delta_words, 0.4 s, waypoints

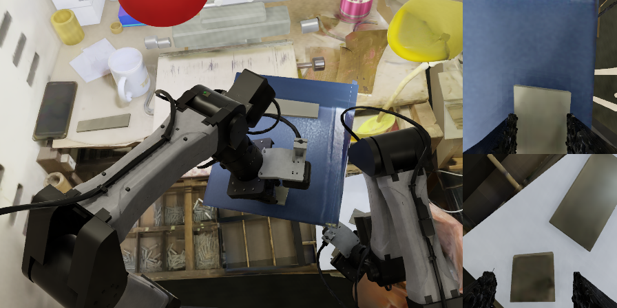R 184 1028 321, -27 88 38, 66 -12 75, 53. L 15 675 324, 40 91 -9, -18 -2 -98, 33. Camera 816, -7 86 51, 100 8 0

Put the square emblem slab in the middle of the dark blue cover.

R down 11 away 1 tipaway 0 L right 1 down 8 away 1 ccw 1 close 33
